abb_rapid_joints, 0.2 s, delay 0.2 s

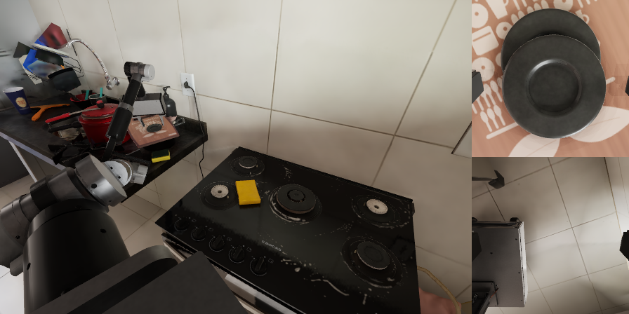R joints 137 -66 -90 -107 36 150 15, 463 -415 104, 4 1 -100, 1 -100 -1, 82. L joints -109 -34 53 -78 -26 104 -16, 408 1036 167, 23 33 -91, 85 -53 2, 82. Torso joints 553. Base. Head 51 34. Camera 112 57 623, 52 64 -56, 78 -63 1
T_ROB_R: MoveAbsJ [137.2,-66.2,-90.3,-107.1,36.3,149.6,14.7], vmax, fine, tool0;
T_ROB_R: g_MoveTo 81.9;
T_ROB_L: MoveAbsJ [-108.6,-33.8,53.2,-77.8,-26.3,103.8,-16.5], vmax, fine, tool0;
T_ROB_L: g_MoveTo 82.0;
Set_torso [553.2];
Set_base [0.0,0.0,0.0];
Set_head [51.0,34.0];

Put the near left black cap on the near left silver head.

T_ROB_L: MoveAbsJ [-107.5,-35.0,52.5,-77.8,-25.7,102.6,-16.2], vmax, fine, tool0;
T_ROB_L: g_MoveTo 77.6;
Set_head [50.9,33.9];
